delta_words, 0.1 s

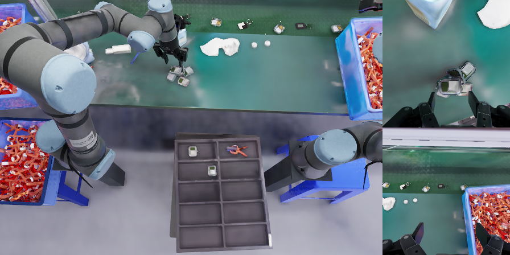R 572 699 623, 3 87 49, 100 -1 -4, 88. L -61 1040 646, 11 99 -10, 95 -13 -29, 60. Camera 1134, 1 95 32, 100 -1 0

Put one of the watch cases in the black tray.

L down 2 away 2 tipaway 0 close 1
